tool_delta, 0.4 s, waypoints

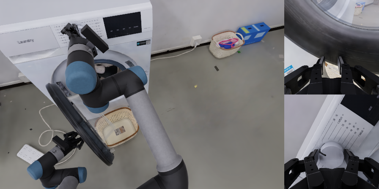R -235 388 502, -27 23 93, 54 84 -4, 54. L -362 925 275, 49 43 76, 84 0 -54, 28. Camera 1196, 0 86 51, 100 0 0

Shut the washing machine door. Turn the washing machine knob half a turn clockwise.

R498499500500499573500 L511509523507496496499
